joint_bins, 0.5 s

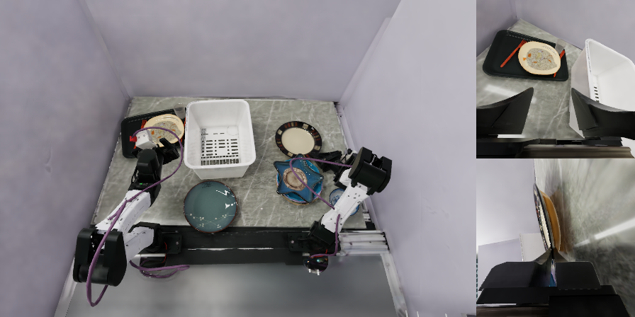R joints -33 118 37 50 -52 61, 391 -376 32, 87 39 -31, -25 -19 -95, 5. L joints -6 59 23 21 -12 -23, 343 292 161, 96 10 -25, 19 -93 33, 86. Camera -174 17 959, 51 -3 -86, -1 -100 3

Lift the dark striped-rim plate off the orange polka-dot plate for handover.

132 101 144 86 132 131 0 128 128 128 128 128 128 255
